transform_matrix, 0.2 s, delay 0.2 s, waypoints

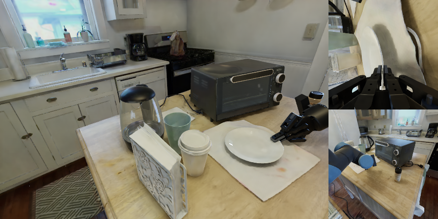R 417 -81 39, 48 71 -52, -29 -43 -86, 4. Camera 310 470 400, 71 -53 -47, -63 -78 -6
matrix: 0.829 -0.287 0.479 0.417 -0.559 -0.430 0.709 -0.081 0.002 -0.856 -0.517 0.039; gripper: 0.004

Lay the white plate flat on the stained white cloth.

matrix: 0.830 -0.285 0.479 0.417 -0.557 -0.430 0.710 -0.081 0.004 -0.857 -0.516 0.033; gripper: 0.000
